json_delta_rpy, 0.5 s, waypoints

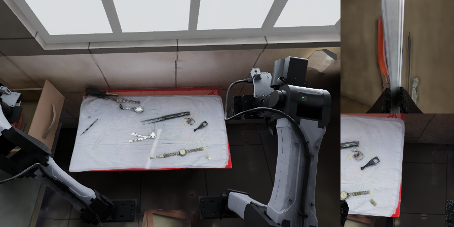R 280 -272 297, 44 2 -90, 1 -100 -1, 94. L 359 645 123, 14 40 -91, 1 -92 -40, 12. Camera 7 -25 821, 45 0 -89, -3 -100 -2

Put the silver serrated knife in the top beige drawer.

{"right": {"position": {"x": -0.2, "y": 0.1, "z": 0.1}}, "left": {"position": {"x": -4.7, "y": 25.8, "z": -66.5}, "rotation": {"roll": 0.1, "pitch": 3.1, "yaw": 2.0}, "grip": 0.05}}
